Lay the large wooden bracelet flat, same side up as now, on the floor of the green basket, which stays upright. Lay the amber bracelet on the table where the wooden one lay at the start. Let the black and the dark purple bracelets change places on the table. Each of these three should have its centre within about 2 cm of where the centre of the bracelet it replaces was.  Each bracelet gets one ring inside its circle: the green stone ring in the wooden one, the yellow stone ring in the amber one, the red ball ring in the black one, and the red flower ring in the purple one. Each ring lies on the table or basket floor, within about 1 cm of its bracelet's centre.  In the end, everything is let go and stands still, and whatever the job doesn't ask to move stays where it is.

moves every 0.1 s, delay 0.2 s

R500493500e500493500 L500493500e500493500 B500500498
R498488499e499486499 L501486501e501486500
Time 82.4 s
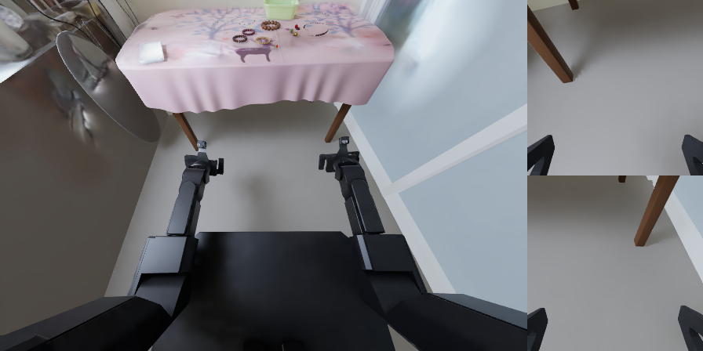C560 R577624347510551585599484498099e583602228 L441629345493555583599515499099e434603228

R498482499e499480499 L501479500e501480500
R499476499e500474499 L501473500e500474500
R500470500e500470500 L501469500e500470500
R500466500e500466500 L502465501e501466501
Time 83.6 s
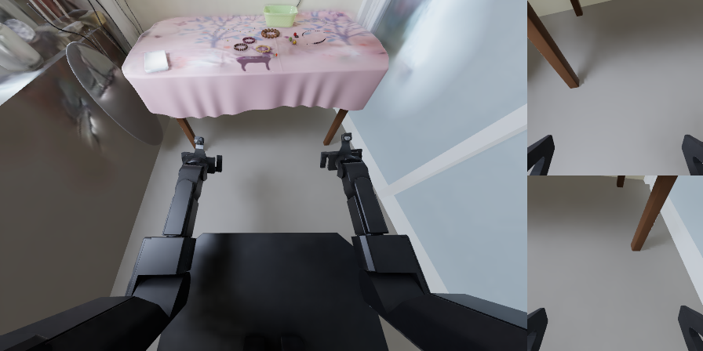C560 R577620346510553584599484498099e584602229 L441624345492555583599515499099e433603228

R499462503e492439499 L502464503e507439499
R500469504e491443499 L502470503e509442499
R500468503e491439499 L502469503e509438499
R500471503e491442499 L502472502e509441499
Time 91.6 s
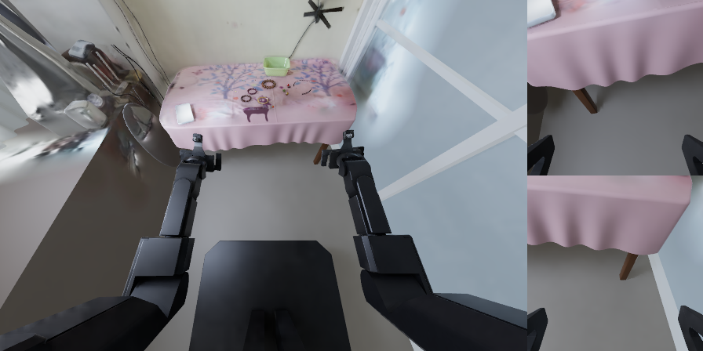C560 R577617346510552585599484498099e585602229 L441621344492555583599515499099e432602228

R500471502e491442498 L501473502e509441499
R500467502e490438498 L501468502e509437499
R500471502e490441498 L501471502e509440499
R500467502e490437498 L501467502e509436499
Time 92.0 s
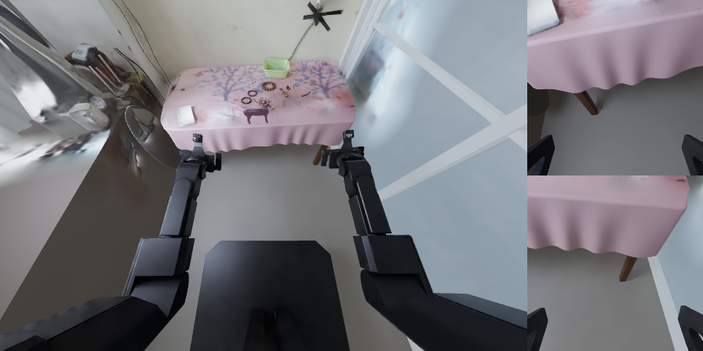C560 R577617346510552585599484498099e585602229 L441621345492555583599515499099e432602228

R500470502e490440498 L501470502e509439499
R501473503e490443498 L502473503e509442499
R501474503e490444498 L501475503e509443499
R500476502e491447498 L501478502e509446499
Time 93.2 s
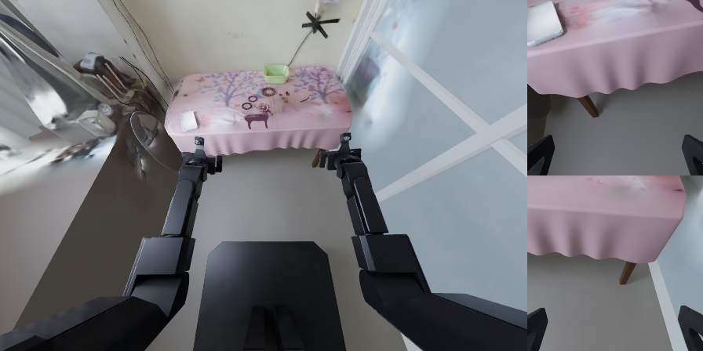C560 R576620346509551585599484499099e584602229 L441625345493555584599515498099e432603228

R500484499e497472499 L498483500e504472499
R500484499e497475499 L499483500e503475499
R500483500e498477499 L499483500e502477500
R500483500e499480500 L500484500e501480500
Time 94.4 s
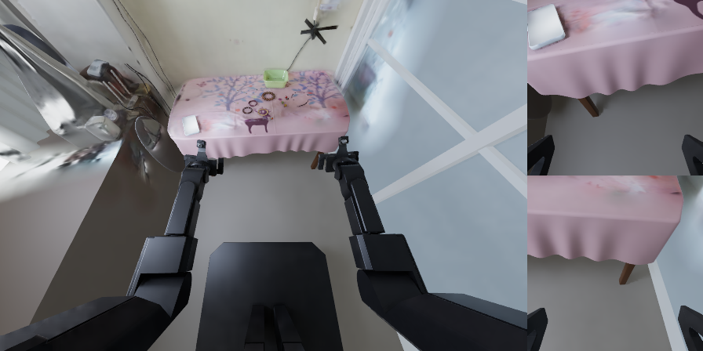C560 R576624346509552585599484499099e583602229 L441629345493555583599515498099e434603228

R500498501 L500497501
L500497501
L500498500
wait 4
B505500500
B510500500
B515501500
B519501500
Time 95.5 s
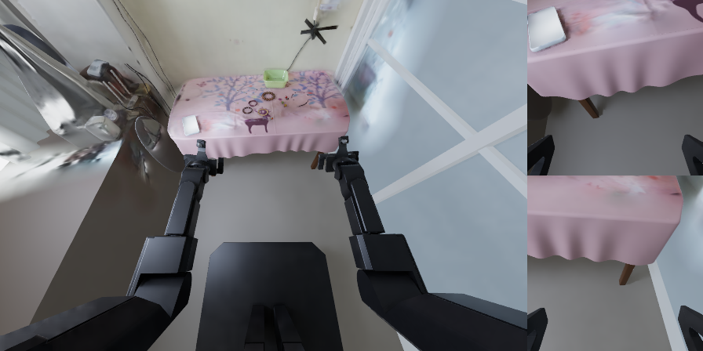C560 R576624346509552585599484499099e583602229 L441628345493555583599515498099e434603228

B520501500
B521502500
B521502500
B521502500
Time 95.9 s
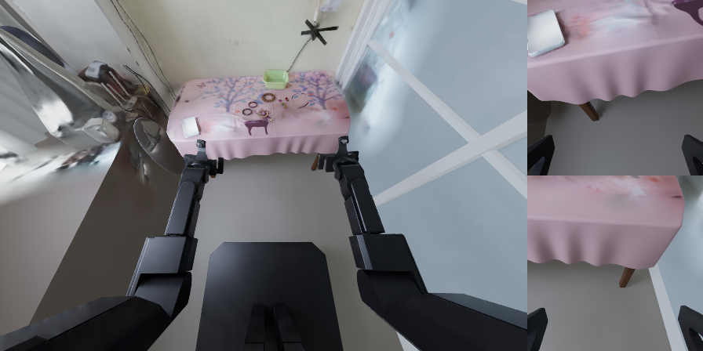C560 R576624346509552585599484499099e583602229 L441628345493555583599515498099e434603228

B521502500
B520502500
B520503500
B520503500
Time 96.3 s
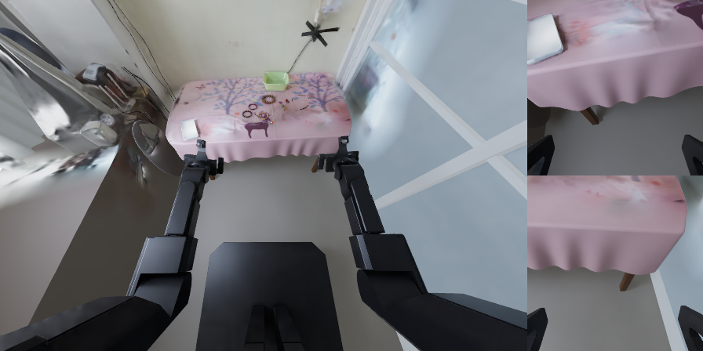C560 R576624346509552585599484499099e583602229 L441628345493555583599515498099e434603228

B520503500
B521503499
B521503500
B521503500
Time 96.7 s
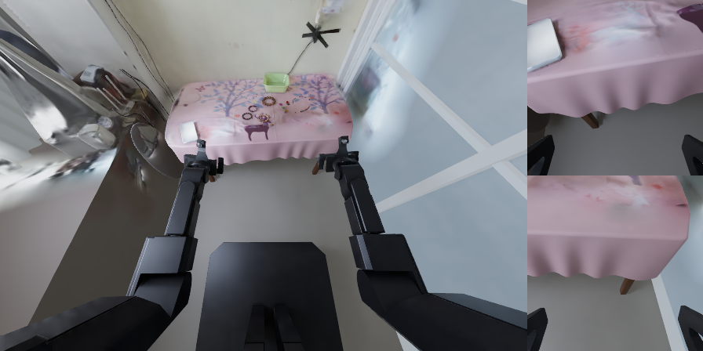C560 R576624346509552585599484499099e583602229 L441628345493555583599515498099e434603228

B521503500
B520502500
B520502500
B520502500
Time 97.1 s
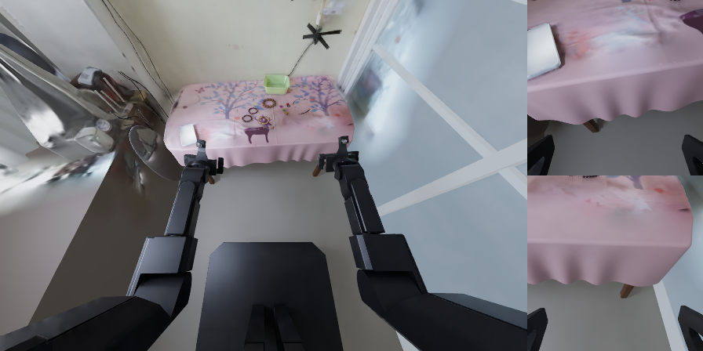C560 R576624346509552585599484499099e583602229 L441628345493555583599515498099e434603228

B520503500
B520503500
B521503500
B521503500
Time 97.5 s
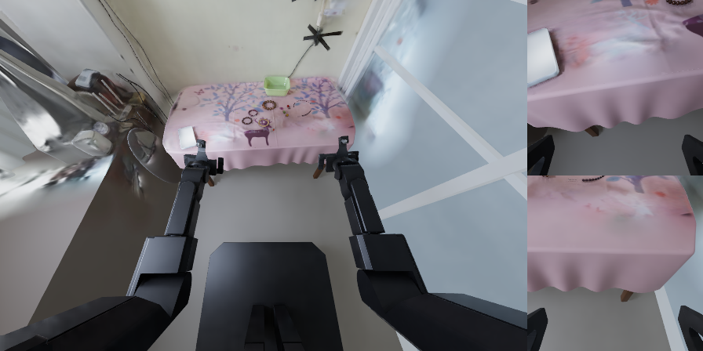C560 R576624346509552585599484499099e583602229 L441628345493555583599515498099e434603228

B521503500
B521503500
B520502500
B520502500
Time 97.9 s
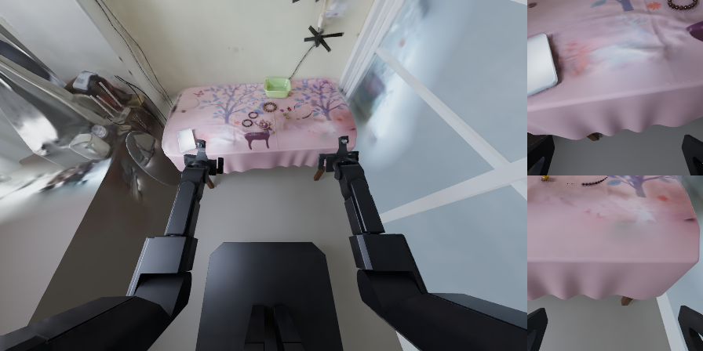C560 R576624346509552585599484499099e583602229 L441628345493555583599515498099e434603228

B520502500
B520503499
B521503500
B521503500
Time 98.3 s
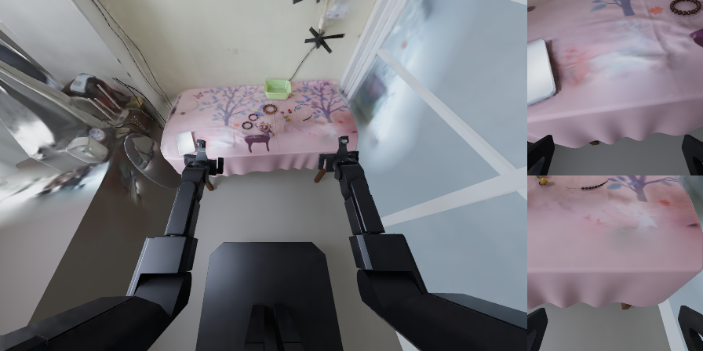C560 R576624346509552585599484499099e583602229 L441628345493555583599515498099e434603228

B521503500
B521503500
B520503500
B520503500
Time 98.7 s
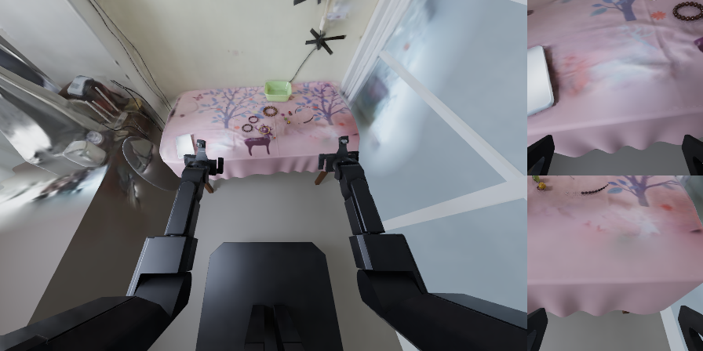C560 R576624346509552585599484499099e583602229 L441628345493555583599515498099e434603228

B520502500
B520502500
B521502500
B521503500
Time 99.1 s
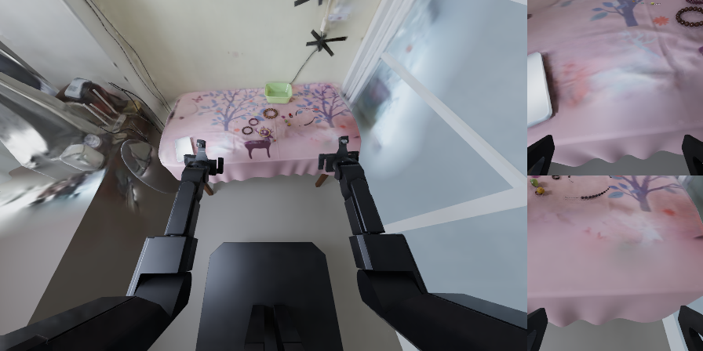C560 R576624346509552585599484499099e583602229 L441628345493555583599515498099e434603228

B521503500
B521503500
B520503500
B520503500
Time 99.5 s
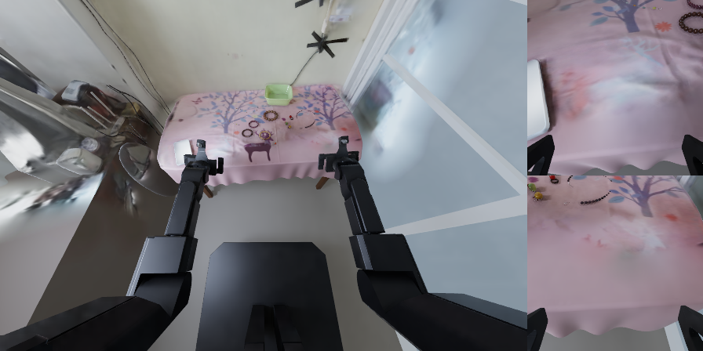C560 R576624346509552585599484499099e583602229 L441628345493555583599515499099e434603228

B520503500
B520503500
B520502500
B521502500
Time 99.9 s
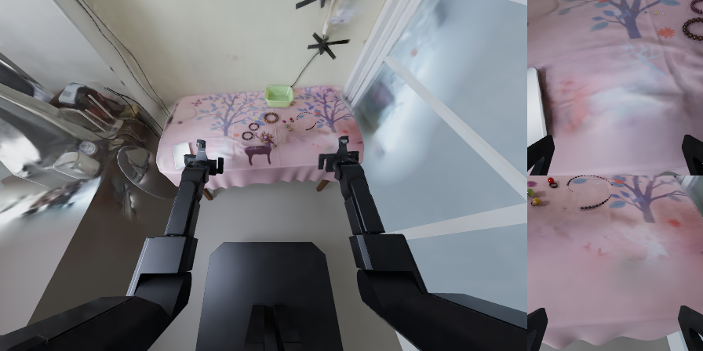C560 R576624346509552585599484499099e583602229 L441628345493555583599515499099e434603228

B521502500
B521503500
B521503500
B520503500
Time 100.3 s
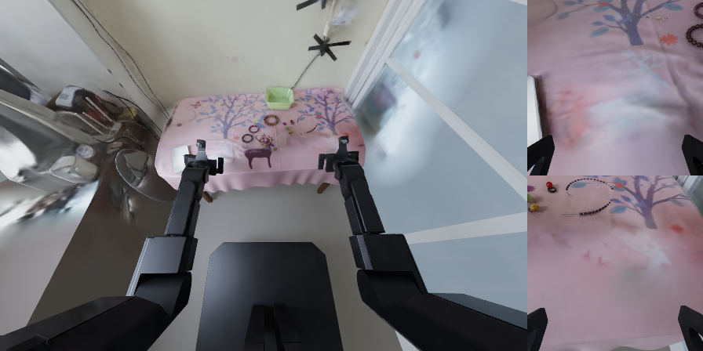C560 R576624346509552585599484499099e583602229 L441628345493555583599515499099e434603228

B520503500
B520503500
B520503500
B521502500
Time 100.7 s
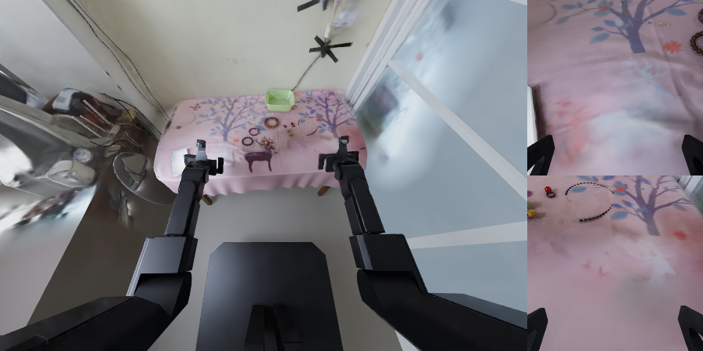C560 R576624346509552585599484499099e583602229 L441628345493555583599515499099e434603228

B521502500
B521502500
B521503500
B520503500
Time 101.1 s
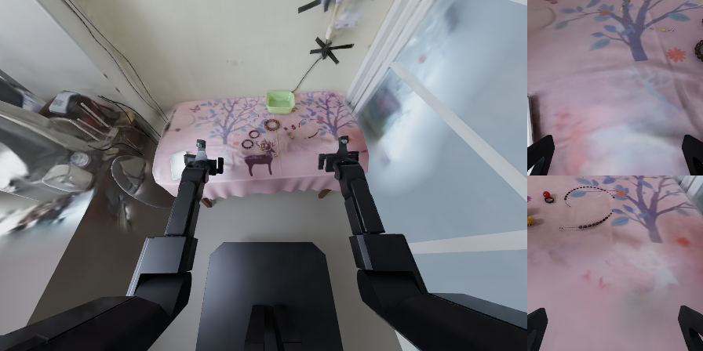C560 R576624346509552585599484499099e583602229 L441628345493555583599515499099e434603228

B520503500
B520503500
B520503500
B521503500
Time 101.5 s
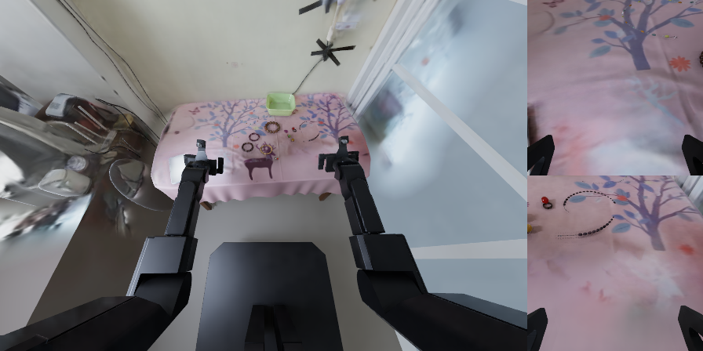C560 R576624346509552585599484499099e583602229 L441628345493555583599515499099e434603228

B521503500
B521502500
B521502500
B520502500
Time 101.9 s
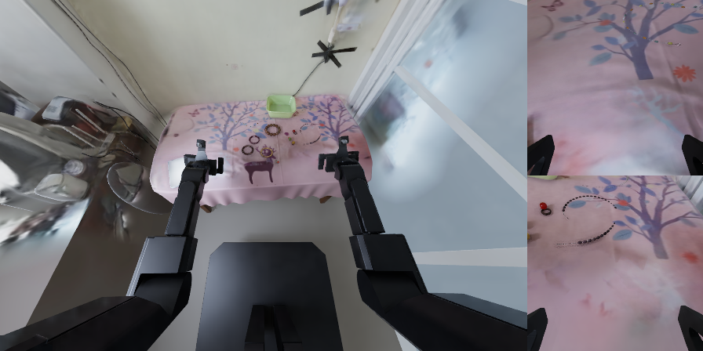C560 R576624346509552585599484499099e583602229 L441628345493555583599515499099e434603228

B520503500
B520503500
B520503500
B521503500
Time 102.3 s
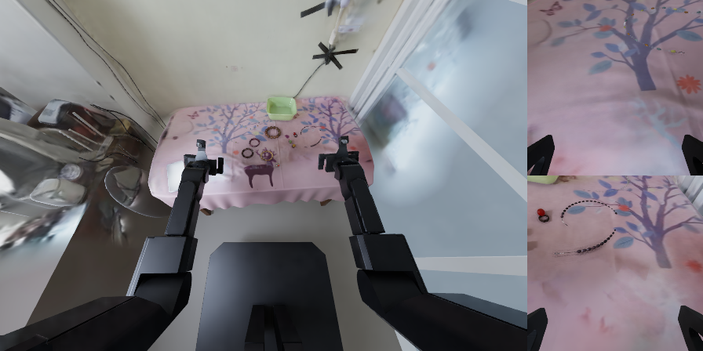C560 R576624346509552585599484499099e583602229 L441628345493555583599515499099e434603228

B521503500
B521503500
B521503500
B520502500
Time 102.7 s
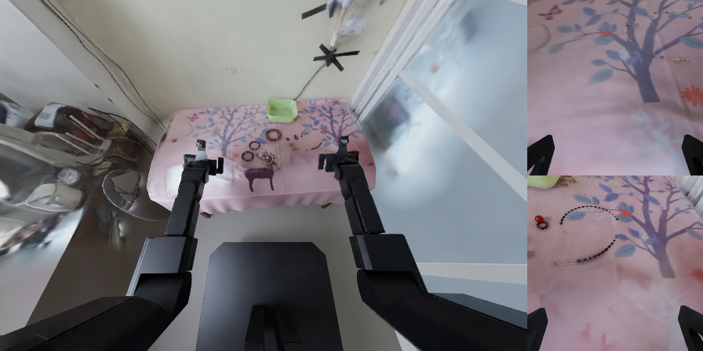C560 R576624346509552585599484499099e583602229 L441628345493555583599515499099e434603228

B520502500
B520502500
B520503500
B521503500
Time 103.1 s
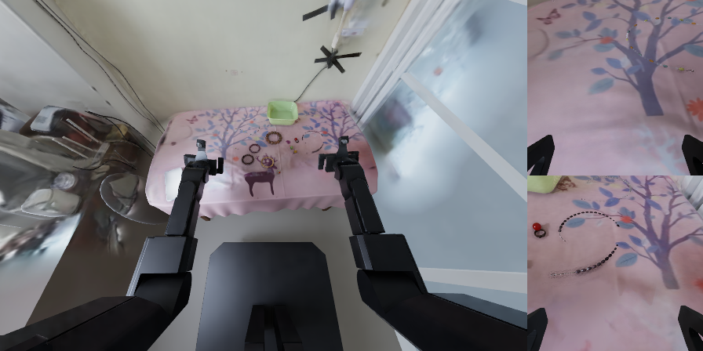C560 R576624346509552585599484499099e583602229 L441628345493555583599515499099e434603228

B521503500
B521503500
B521503500
B520503500
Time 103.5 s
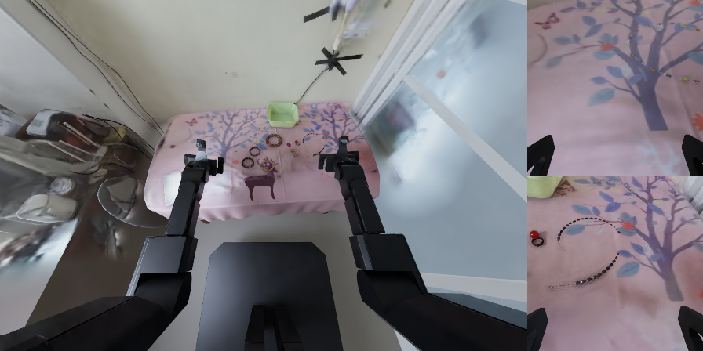C560 R576624346509552585599484499099e583602229 L441628345493555583599515499099e434603228

B520503500
B520502500
B520502500
B521502500
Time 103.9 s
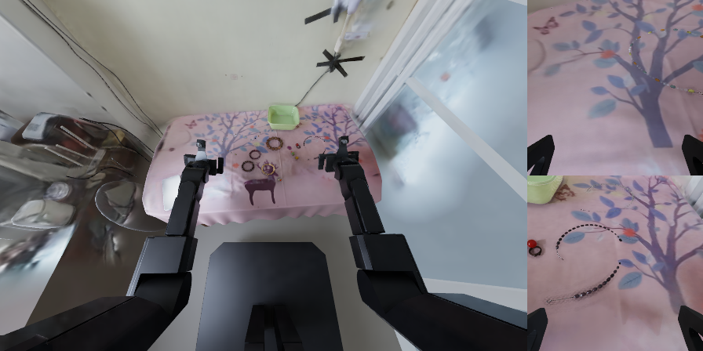C560 R576624346509552585599484499099e583602229 L441628345493555583599515499099e434603228

B521503500
B521503500
B521503500
B520503500
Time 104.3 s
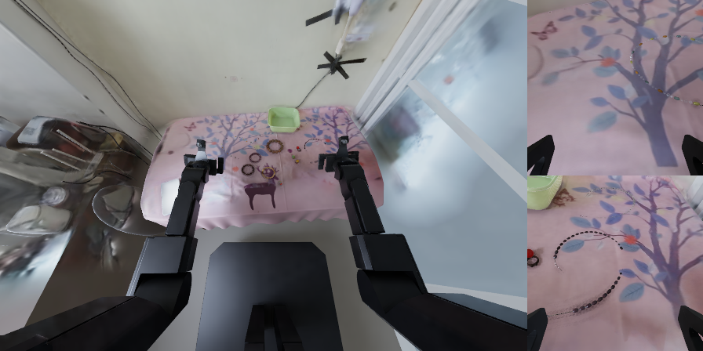C560 R576624346509552585599484499099e583602229 L441628345493555583599515499099e434603228

B520503500
B520503500
B520502500
B521502500
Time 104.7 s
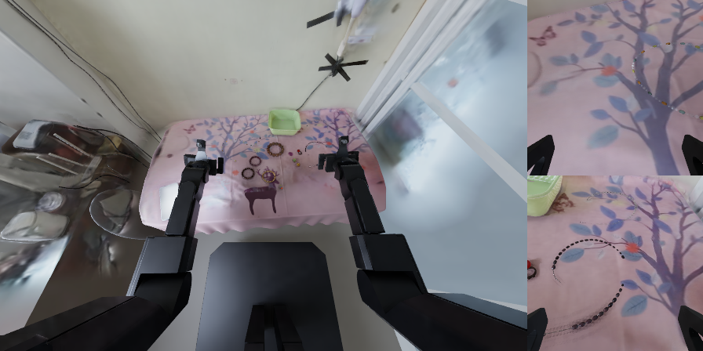C560 R576624346509552585599484499099e583602229 L441628345493555583599515499099e434603228

B521502500
B521503500
B521503500
B520503500
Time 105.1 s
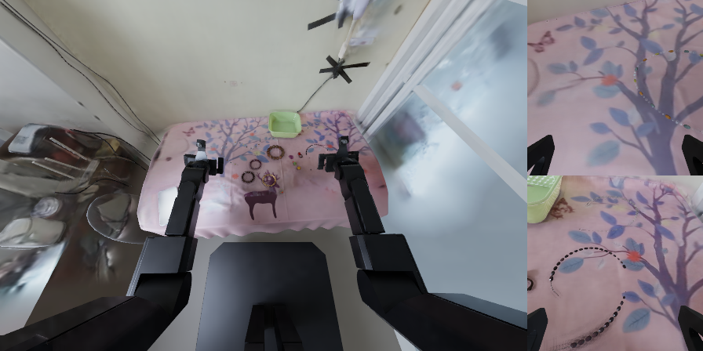C560 R576624346509552585599484499099e583602229 L441628345493555583599515499099e434603228

B520503500
B520503500
B520503500
B521503500
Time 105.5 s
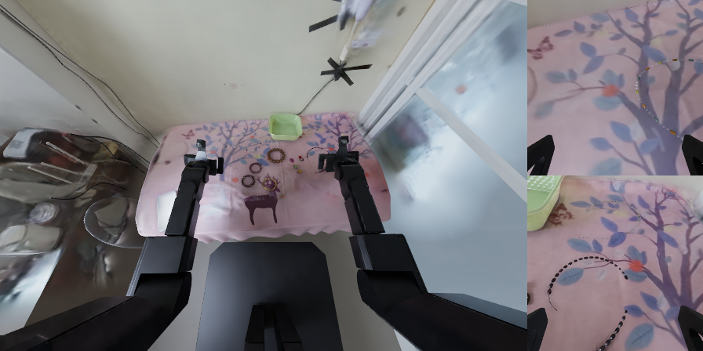C560 R576624346509552585599484499099e583602229 L441628345493555583599515499099e434603228

B521502500
B521502500
B521502500
B520503500
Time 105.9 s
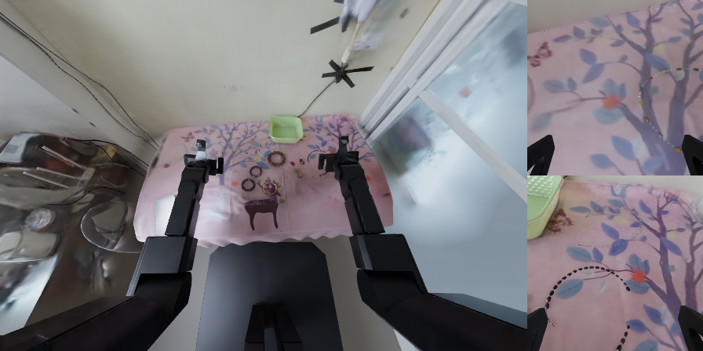C560 R576624346509552585599484499099e583602229 L441628345493555583599515499099e434603228

B520503500
B520503500
B520503500
B521503500
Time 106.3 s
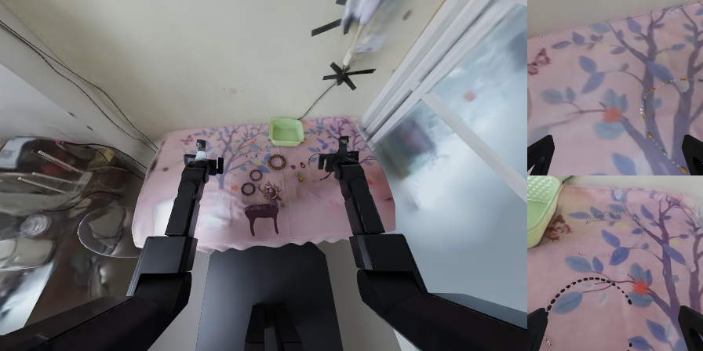C560 R576624346509552585599484499099e583602229 L441628345493555583599515499099e434603228

B521503500
B521502500
B521502500
B520502499
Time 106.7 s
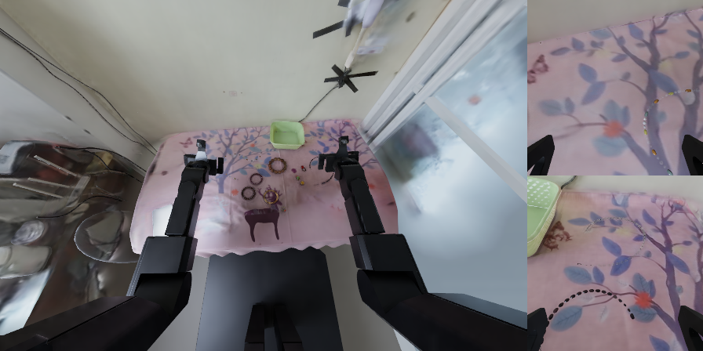C560 R576624346509552585599484499099e583602229 L441628345493555583599515499099e434603228

B520503500
B520503500
B520503500
B520503500
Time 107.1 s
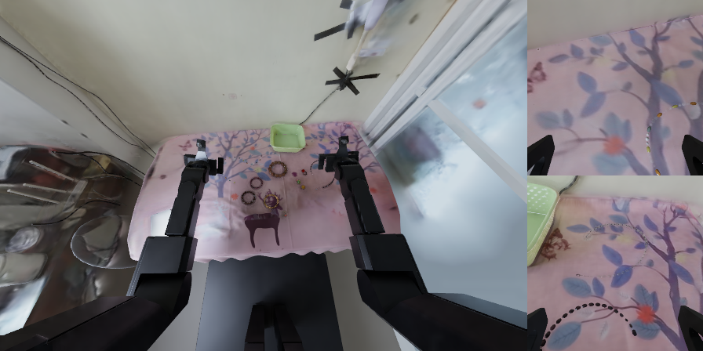C560 R576624346509552585599484499099e583602229 L441628345493555583599515499099e434603228

B521503500
B521503500
B521503500
B521502500
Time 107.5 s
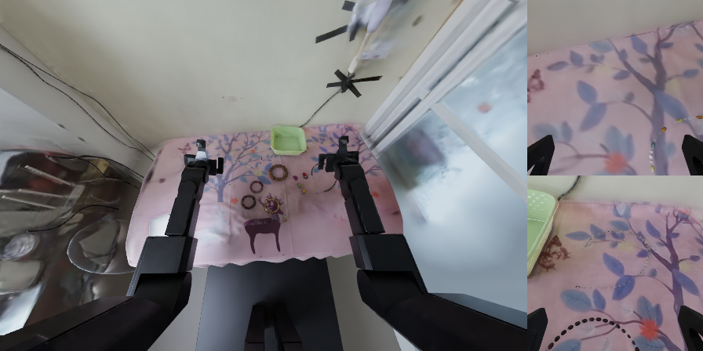C560 R576624346509552585599484499099e583602229 L441628345493555583599515499099e434603228

B520502500
B520502500
B520503500
B520503500
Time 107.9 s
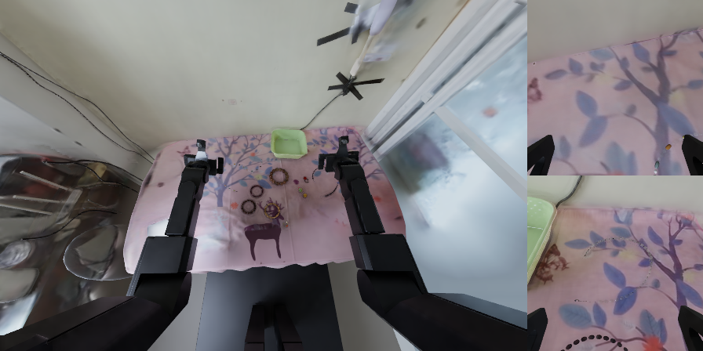C560 R576624346509552585599484499099e583602229 L441628345493555583599515499099e434603228

B521503500
B521503500
B521503500
B521503500
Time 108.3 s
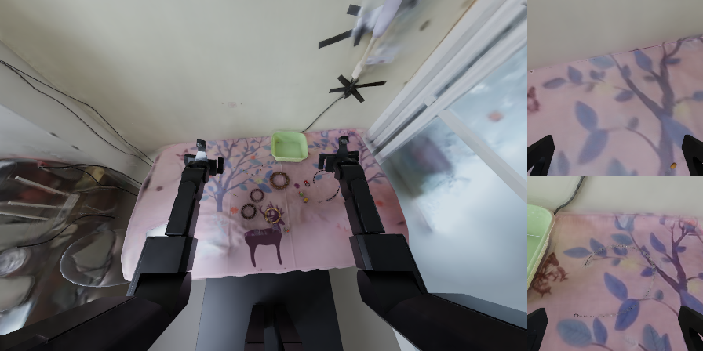C560 R576624346509552585599484499099e583602229 L441628345493555583599515499099e434603228

B520502500
B520502500
B520502500
B520503500
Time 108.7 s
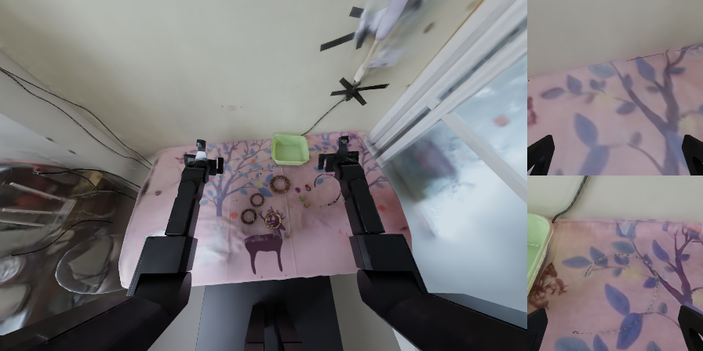C560 R576624346509552585599484499099e583602229 L441628345493555583599515499099e434603228

B521503500
B521503500
B516502500
B511502500
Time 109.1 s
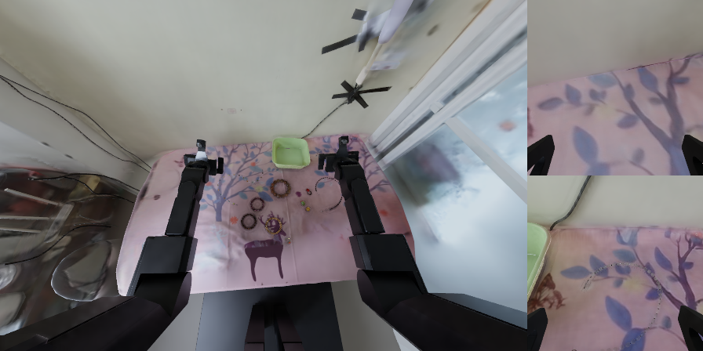C560 R576624346509552585599484499099e583602229 L441628345493555583599515499099e434603228

B506502500
hold
hold
hold
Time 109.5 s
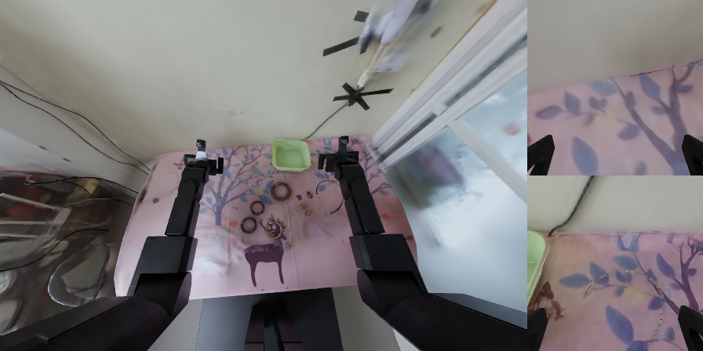C560 R576624346509552585599484499099e583602229 L441628345493555583599515499099e434603228

hold
R493499496498498500500
R487500492496497500500
R472497485492493500500
R457499476487490500500
R443497468484487499460
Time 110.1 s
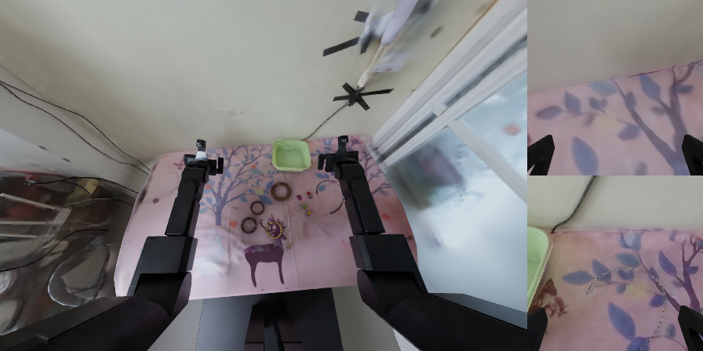C560 R574624345508556583599484501099e583602229 L441628345493555583599515499099e434603228

R434496464482485500460
R425493462481483501460
R423494460480484500477
R424494462481485500493
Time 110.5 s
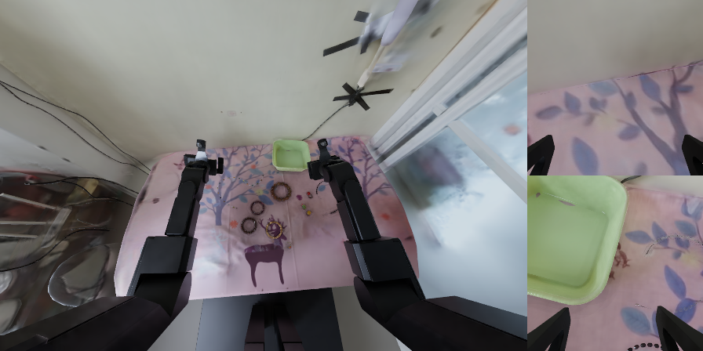C560 R554626332497577564596485523057e579603228 L441628345493555583599515499099e434603228

R426493465481486500500
R438495471484488500500
R446498479487490500500
R470496490493495499500e486493510
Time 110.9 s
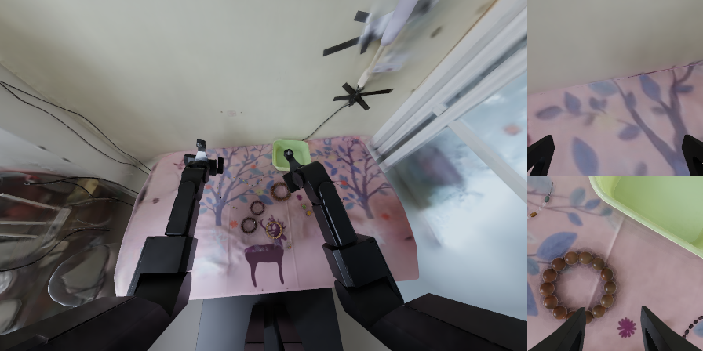C560 R526627314489593534589494545041e569605230 L441628345493555583599515499099e434603228

R481506493495497499500e496493508
R486513495495497498500
R491525496496497498500
R495529499 L501502500
